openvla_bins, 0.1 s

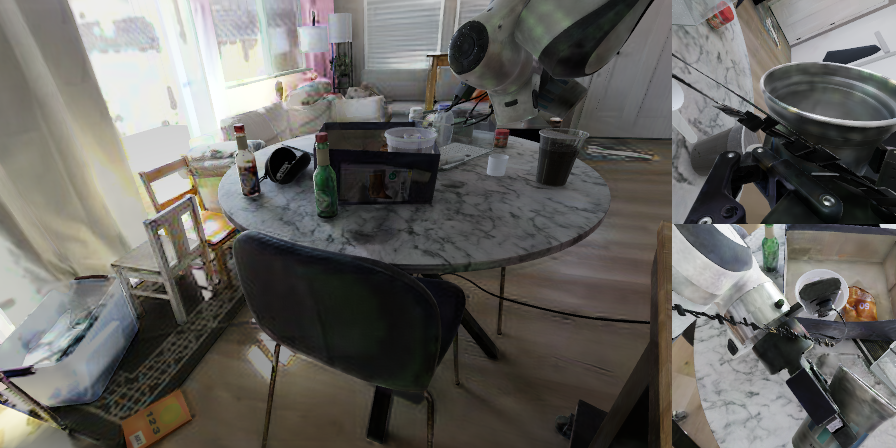R 456 -284 690, 77 -8 63, 39 -72 -57, 83. Camera 326, -5 -87 -48

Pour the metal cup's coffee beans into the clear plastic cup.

123 132 131 135 119 136 240
